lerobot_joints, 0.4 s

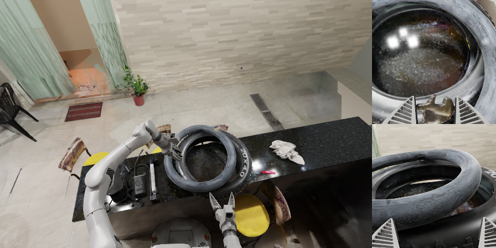R joints -143 5 9 -166 5 -23 7, 359 -264 156, 94 -1 -35, -1 -100 0, 119. L joints -22 32 79 -81 -32 50 -73, 578 -18 252, 2 -50 -87, -100 -4 0, 53. Camera -57 -53 1269, 67 -1 -75, -2 -100 -1
{"right_j1.pos": -143.0, "right_j2.pos": 5.2, "right_j3.pos": 9.0, "right_j4.pos": -165.6, "right_j5.pos": 5.1, "right_j6.pos": -23.5, "right_j7.pos": 6.6, "right_grip.pos": 99, "left_j1.pos": -21.8, "left_j2.pos": 32.2, "left_j3.pos": 78.8, "left_j4.pos": -81.0, "left_j5.pos": -32.1, "left_j6.pos": 50.0, "left_j7.pos": -72.5, "left_grip.pos": 45}

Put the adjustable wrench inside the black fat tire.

{"right_j1.pos": -143.0, "right_j2.pos": 5.2, "right_j3.pos": 9.0, "right_j4.pos": -165.6, "right_j5.pos": 5.1, "right_j6.pos": -23.5, "right_j7.pos": 6.6, "right_grip.pos": 99, "left_j1.pos": -17.8, "left_j2.pos": 26.7, "left_j3.pos": 75.6, "left_j4.pos": -84.4, "left_j5.pos": -39.7, "left_j6.pos": 61.3, "left_j7.pos": -55.8, "left_grip.pos": 11}
